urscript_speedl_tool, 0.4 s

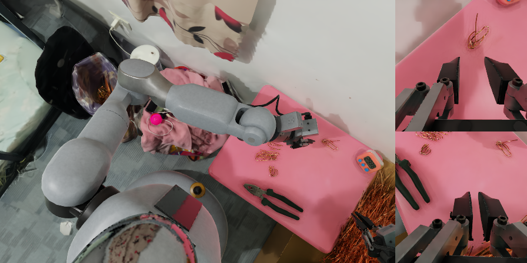R 447 879 -87, -28 71 64, 92 0 40, 11. L 370 963 151, 75 66 0, 8 -9 -99, 30. Camera 1669, 0 98 17, 100 0 0

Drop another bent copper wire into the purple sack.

speedl(in_tool([0.000, 0.000, 0.000, 0.00, 0.00, 0.00]), a=5) # right
rq_move(224) # right
speedl(in_tool([0.053, 0.041, 0.069, -0.09, -0.01, 0.30]), a=5) # left
rq_move(177) # left
